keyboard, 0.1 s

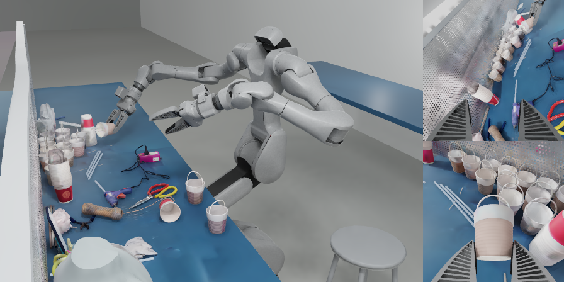R -504 711 2126, -51 71 -48, -75 -9 66, 60. L -185 503 1550, -85 43 32, 53 69 49, 84. Base. Camera 818, 0 34 94, 100 0 0

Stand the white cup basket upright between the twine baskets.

R> d7 r2 s12 j1 x2 L> a1 f1 w1 i2 q1 l1
